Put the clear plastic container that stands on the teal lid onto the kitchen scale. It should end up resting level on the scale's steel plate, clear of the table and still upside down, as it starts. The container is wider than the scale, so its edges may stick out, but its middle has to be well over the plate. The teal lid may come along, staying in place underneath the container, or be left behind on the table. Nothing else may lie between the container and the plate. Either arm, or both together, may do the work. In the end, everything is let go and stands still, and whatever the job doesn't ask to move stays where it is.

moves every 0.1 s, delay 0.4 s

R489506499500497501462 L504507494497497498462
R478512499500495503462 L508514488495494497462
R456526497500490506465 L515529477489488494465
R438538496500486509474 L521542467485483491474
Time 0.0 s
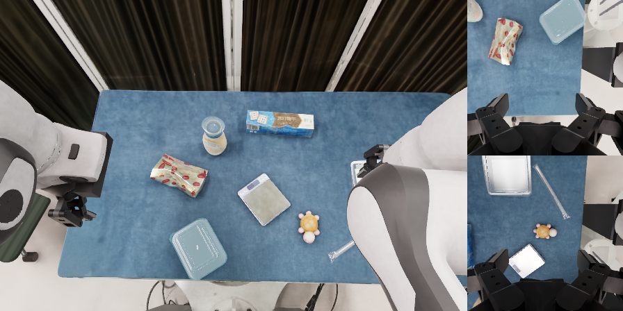C567 R558640286498600501497500400085e554555168 L433639291501600499495499400085e428554173

R427548493500484510482 L525551461481481489482
R425552492500483510491 L525554459480479488491
R427554492500482510500 L525555460480479488500
R429555492500482511500 L524555462480478488500
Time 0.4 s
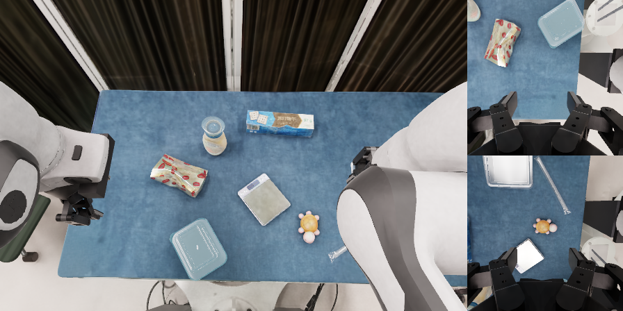C567 R552642286495600500502500400060e555554169 L435642288505600496501496400060e428554174

R432556493500482511500 L522556465480478489500
R433558493500483510500 L521558468481478489500
R435561494499483510500 L520560471481478489500
R437563494499483510500 L520561472481477489500
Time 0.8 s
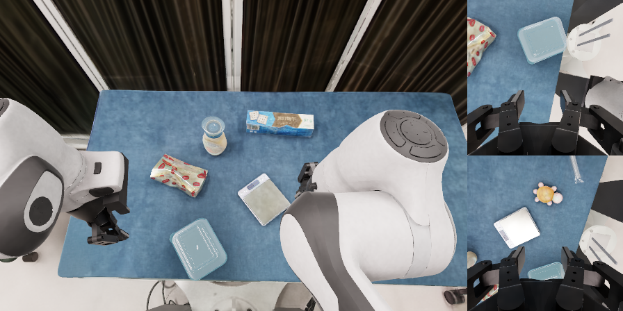C567 R530656285486599499519502402047e559552176 L442657277518596480519476405047e428552178

R444562495499484509500 L518558475482479490500
R450559497499485508500 L516554477483481491500
R460550501499487506500 L513546482486485493500
R466542505500489505500 L511540486489488494500
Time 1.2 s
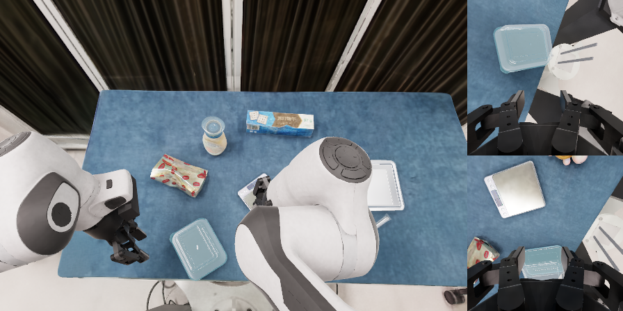C567 R509671283475597496535505407047e559548191 L448672268535588468533456416047e428549189

R476531507500492504500 L507531491492492495500
R483522506501495503500 L505523494494494497500
R490513505501497502500 L503515497497496498500
R494507504 L502509500
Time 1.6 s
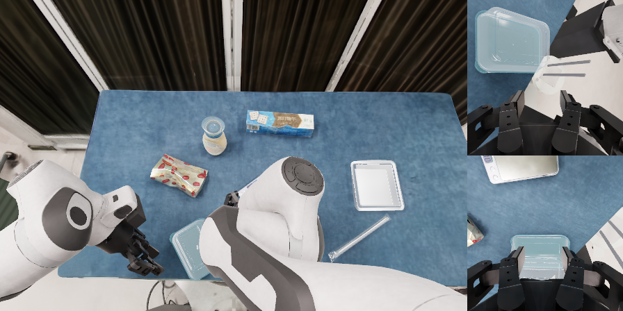C567 R495687280468594491548508413047e550547210 L453686261549579462543440432047e428547205

R496503503 L502505502
R497501502 L502504503
R497501501 L502503503
R498502501 L502503502
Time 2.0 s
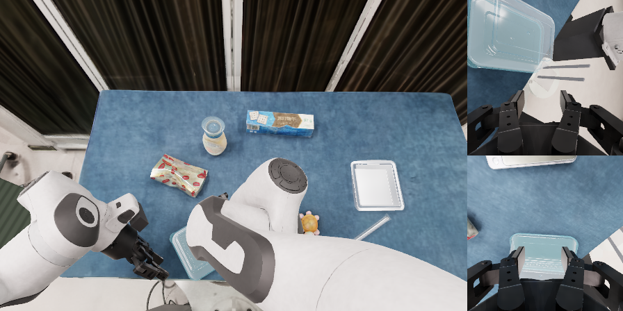C567 R491693281467594489552508415047e544549219 L454692258553575460546435439047e428547215

R498502500 L501503501
R499502500 L500502500
hold
hold
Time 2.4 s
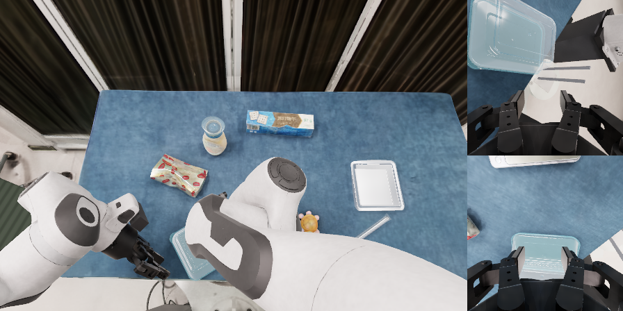C567 R490693281466594489553509416047e544549219 L454692259554575461546435439047e428547216

hold
hold
hold
R500512502 L501512502
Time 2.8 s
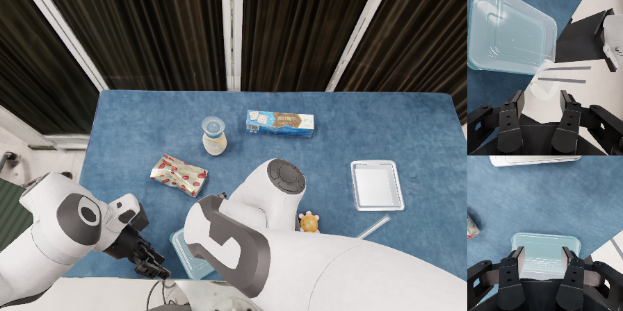C567 R490694281466593489553510416047e543549220 L455693259555574461546435439047e428547217

R500525503 L502525505
R499536502 L503535504
R497542500 L504542503
R492537497 L507537504498502500500
R487529496 L509530505498503500500
R484517495 L512519507498503500500
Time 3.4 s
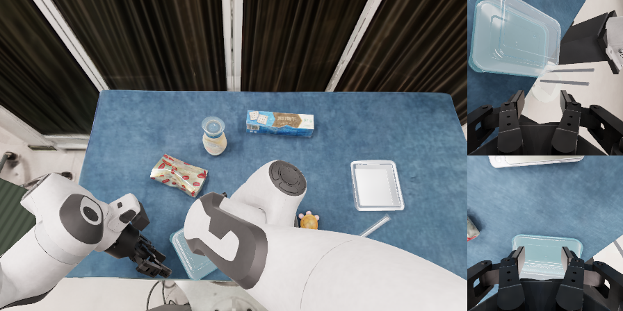C567 R490696282465593490552511415047e541550222 L455696260555575463546436439047e429548221

R483508495 L513511509
R485502495 L513505509
R486499494 L513502508
R490499496 L510501505
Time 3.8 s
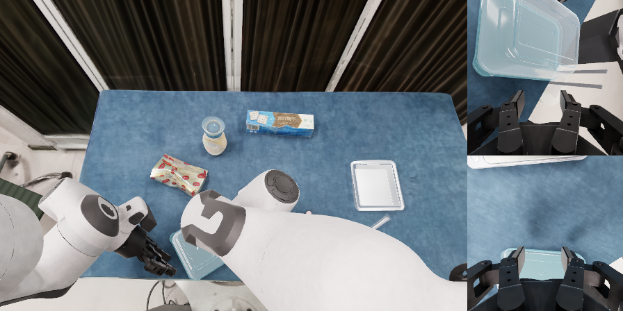C567 R489707281466593489553509415047e535554230 L456705261555574462546435439047e431551234

R493499496 L507501502
R493499496 L506500502
R493499496 L506500502
R493499496 L506500502
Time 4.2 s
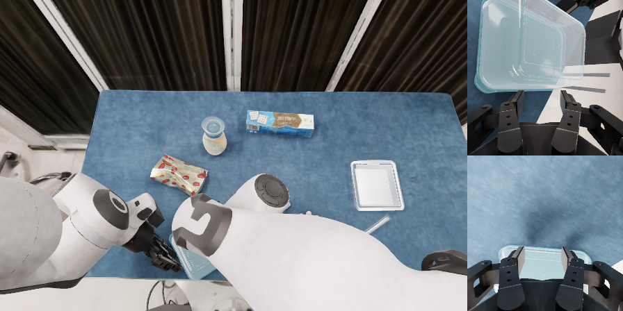C567 R486708280466594490553510416047e532555232 L459707263555574461545435439047e433553239

R493499496 L506500502
R493499496 L506500502
R494499496 L506500502
R494499495 L506500502
R494499495 L506500502
R494499496 L506499502
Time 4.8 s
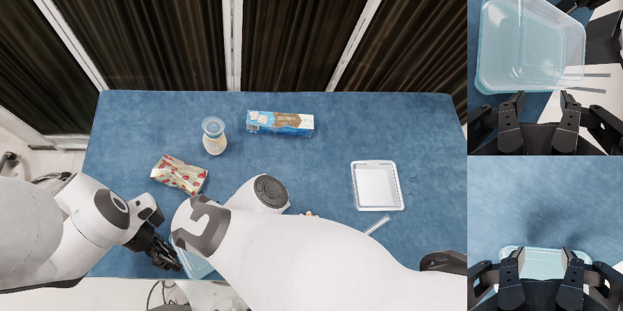C567 R485708280467594490553510416047e532555232 L459707263554574461545435438047e433553239

R494499495 L506499501
R494499495 L506499501
R494491492 L506491498
R495483489 L506483494
R496472489 L507472494
R498462488 L508462493
R500454489 L510453494
R502450490497501501500 L512447495
R503456490496501502500 L512453495
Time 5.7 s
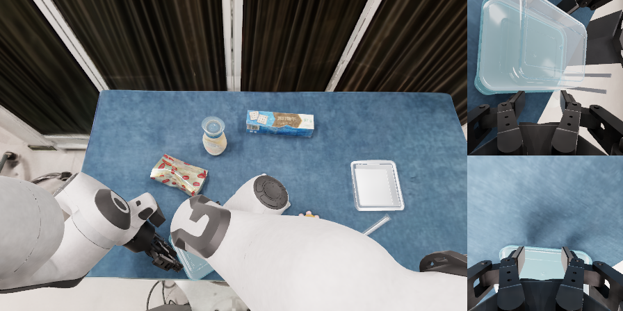C567 R485708280467594491553510416047e533555231 L459707263554575461545435439047e433553238

R502464489496501502500 L511461495
R500479492496501502500 L510475497
R499491495496500501500 L508487500
R497496494496500501500 L507491500
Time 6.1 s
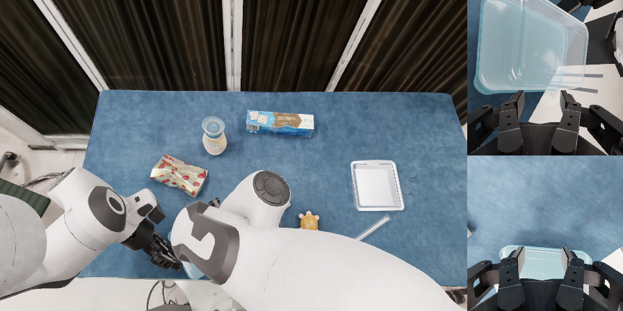C567 R486700281468594492553511416047e537551225 L460700264553575461546436438047e432550230

R497497494496500500500 L507492499
R497496494496500500500 L507492499
R497496494496500500500 L507492499
R497496494496500500500 L507492499
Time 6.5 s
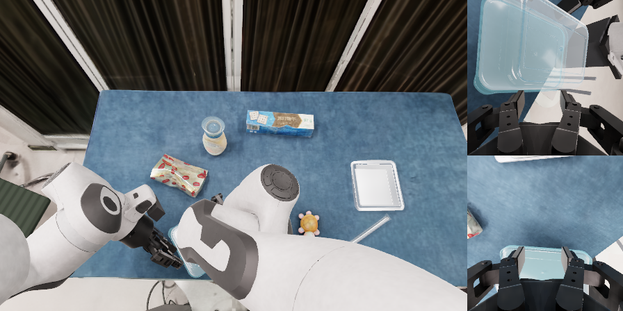C567 R487695282466594493552512416047e541549221 L461695265553576462545437437047e431548223

R497496494496500500500 L507492499
R496496495497500501500 L506492500
R496496495497500501500 L506492500
R496496495497500501500 L506492500
R496496495 L506492500
R496496495 L506492500
R496496496 L506492500
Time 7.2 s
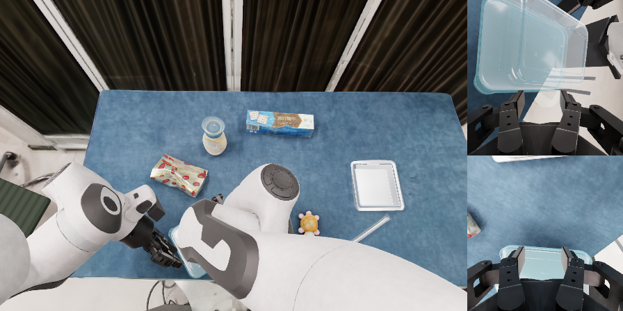C567 R488695281466594492552511415047e542549221 L462695265554575462545436438047e431548223

R496496496 L506492500
R502494501 L513491505
R509493506497499500500 L519490510498498499500
R521491515498498500500 L532488518498497499500
R531489523498497501500 L542488525499497498500
R541488530498496501500 L553488531499497498500
R547487534498495501500 L559489535499497499500
R549488537499494501500 L562491538498497499500
R549490538499494501500 L562494540499497499500
R549494538499494501500 L561499541499497499500
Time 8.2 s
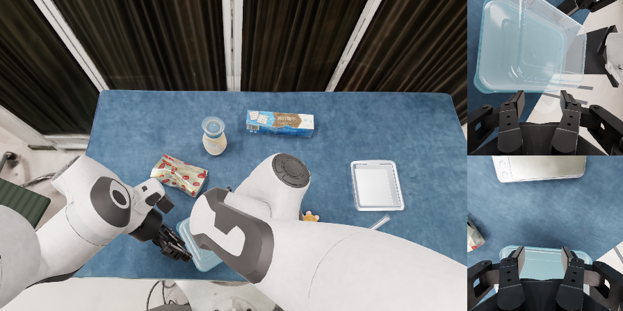C567 R494695286467594490553510416047e543549222 L469693270555575463547436439047e432548224

R549499538498494500500 L560503541499496500500
R545506535498494500500 L556508539499496500500
R541512532498495500500 L551512536499497500500
R532519525497495500500 L541518531
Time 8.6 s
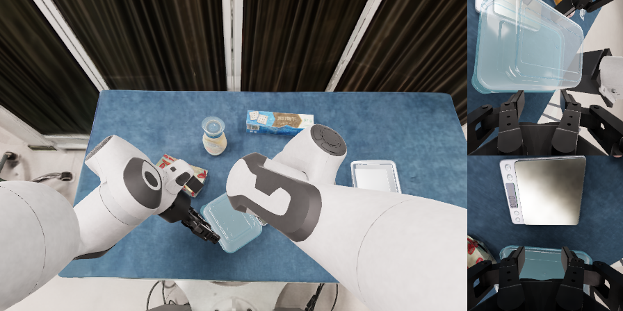C567 R510692298467594490555510417047e547550225 L485690280557575465548435441047e437550230

R525523518497495499500 L533521527500497500500
R516525510497496499500 L522523521
R509525504497497500500 L515522516
R504522500498497500500 L509518513
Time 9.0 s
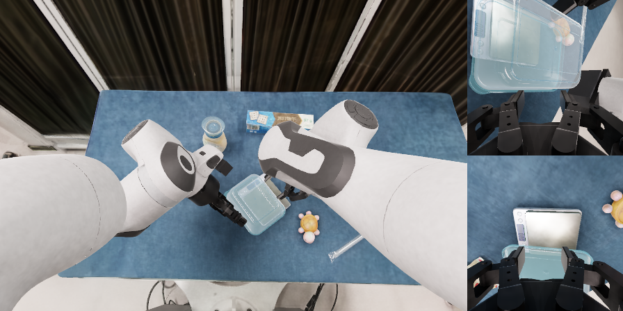C567 R524692309466594489558512419047e549552231 L501692289557574466550435443047e442554238

R501519498 L505515512
R500515498 L503512512
R499513498 L502510512
R499511497 L502508512
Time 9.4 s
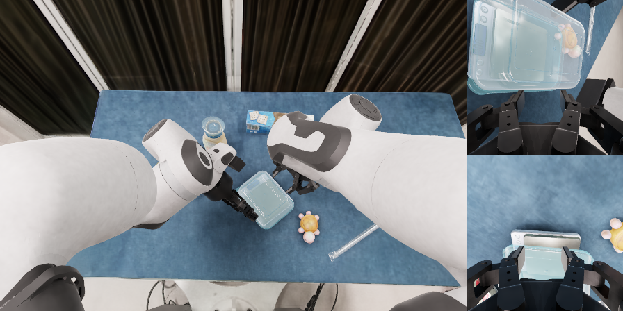C567 R530698314468594487560510421047e548555239 L507698293558574465551434445047e446558246

R499510497 L502508512503500499500
R498508497 L501507511503500500500
R498506497 L501506511503500500500
R498505497 L501505511503500500500
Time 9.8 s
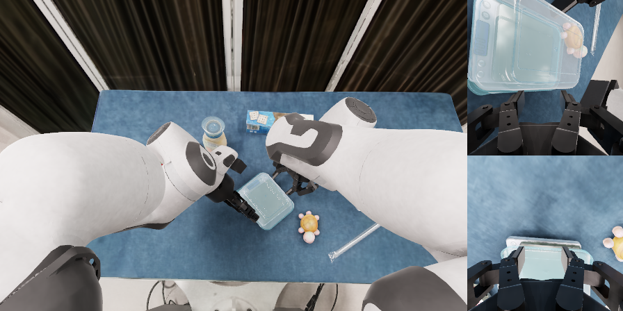C567 R530702314469594486561509422047e547557243 L508702293558574465551434446047e448560249

R498505497 L501504511504500500500
R498505497 L501503511504500500500
R498505497 L501503510503500500500
R498505497 L501503510
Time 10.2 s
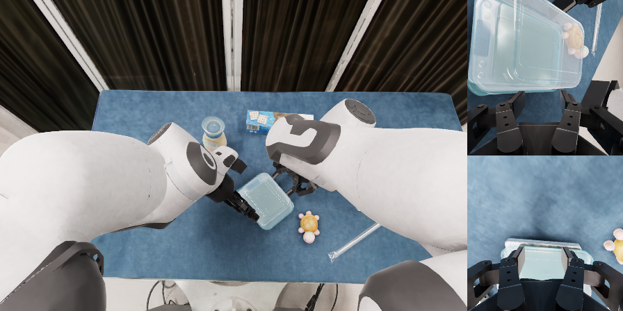C567 R530703314468594486561509422047e546558244 L508703293558573465551433446047e448561250

R498505496 L501503510
R498505497 L501502510
R498505496 L501502510
R498505496 L501502510
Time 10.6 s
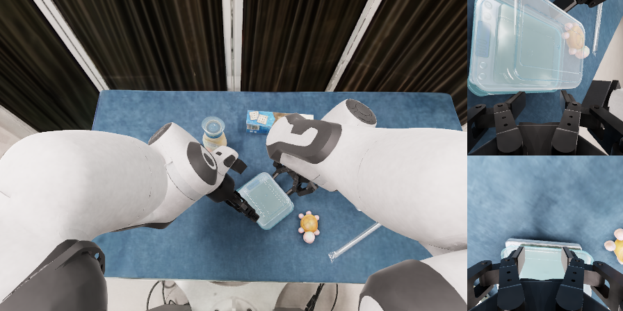C567 R530703314468594486561509421047e547558244 L508703293558574465551434445047e448561250

R498505496 L501502510
R498505496 L501502510
R498505496 L501502510
R498505496 L501502510
R503504499 L497501506
R507502502 L492500502
R512499505 L488497498
R516496508 L483494494
R519482509 L480480491
R521468509 L477466489
R522455507 L476451488
R521444504 L475441486
R519448500 L476445485
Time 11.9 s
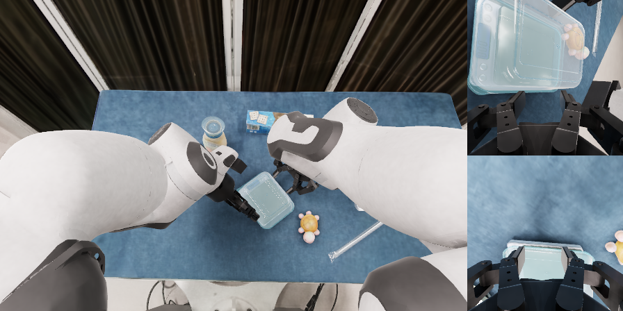C567 R531703315467594486561510421047e547558244 L508703293558573466550434445047e448561250

R517456496 L476455484
R516473494 L477471484
R516486492498501497500 L478484484498500502500
R517494492498501497500 L479493485497500502500
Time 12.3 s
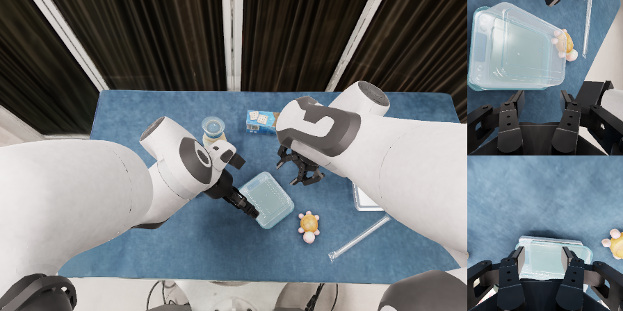C567 R533693319466593486562511422047e549556240 L507693294559574468550435443047e445556243

R517498492498501497500 L479496486497500502500
R518498492498501497500 L480496487497500502500
R518498493498501497500 L481495489498500502500
R515497494 L484495491
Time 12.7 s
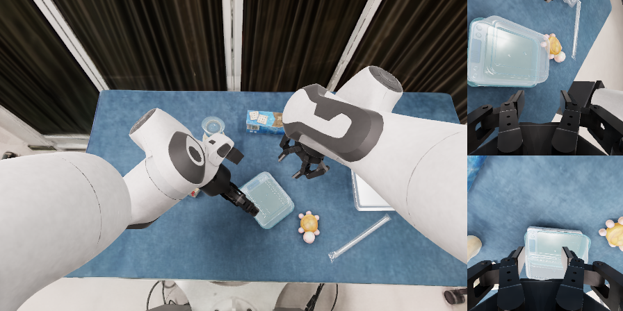C567 R532685320465593487561512422047e551553235 L507685293560574469550435442047e442552235

R509497495 L489494493
R503497496 L495496495
R499497497 L499498498
R498498497
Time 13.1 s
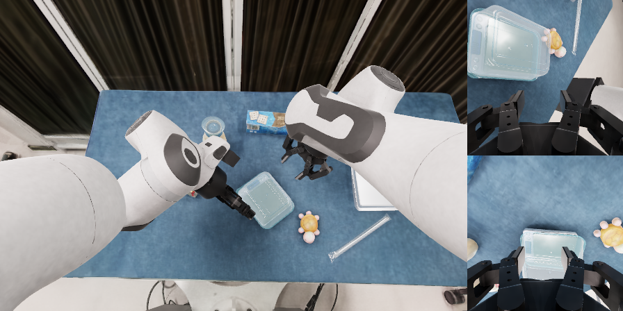C567 R535685319467593486561510421047e551553235 L503685291559574468551435444047e441552234

R498500499 L502502501
L502502501
L502502501
R499501501 L502502501
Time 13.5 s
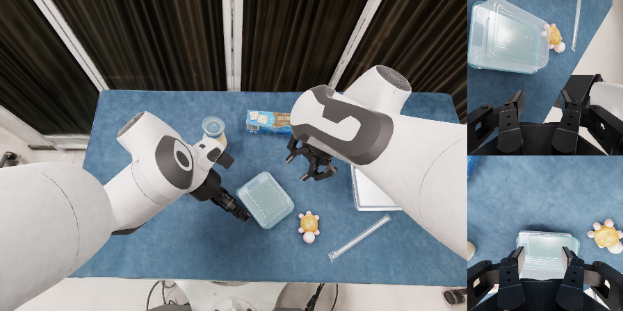C567 R537684318467593485561509421047e552552234 L501683290559574468551435444047e440551231

R499501501 L502502501
R499501501 L502502501
L502502501
L502502501
L502502501
L501502502
L501502502
L501501503
L501501503
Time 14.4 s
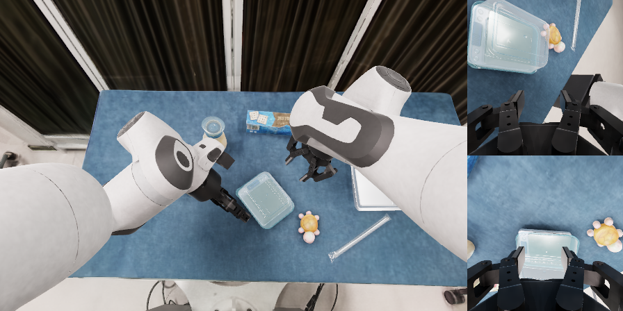C567 R537684318467593485561509421047e552552233 L501683290559574467551435444047e440551231

L501500503
L501500502
hold
hold
hold
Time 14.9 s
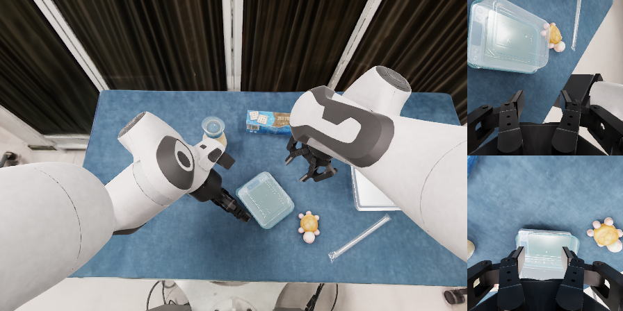C567 R537684318467593485561509421047e552552233 L501684290559574467551435444047e440551232

hold
hold
hold
hold
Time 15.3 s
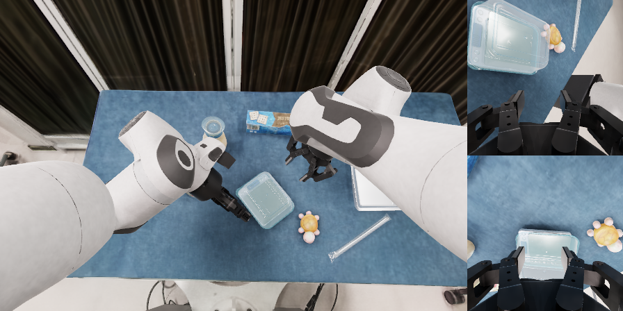C567 R537684318467593485561509421047e552552233 L502684290559574467551435444047e440551232

hold
hold
